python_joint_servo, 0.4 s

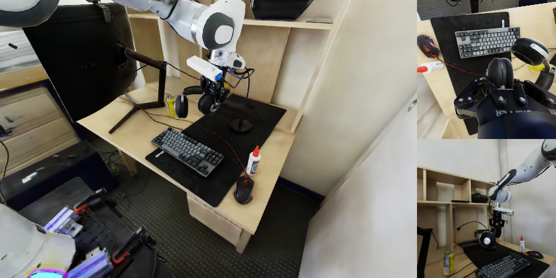R joints -18 31 13 -86 3 111 2, 671 -57 222, -8 19 -98, 21 96 17, 55. Camera 161 -418 555, 62 45 -65, 58 -81 -1
arm.servo_j([-0.321, 0.549, 0.223, -1.496, 0.058, 1.939, 0.029])
arm.gripper.move(0.055)

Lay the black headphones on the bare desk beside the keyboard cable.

arm.servo_j([-0.300, 0.412, 0.242, -1.760, 0.125, 2.089, 0.144])
arm.gripper.move(0.015)
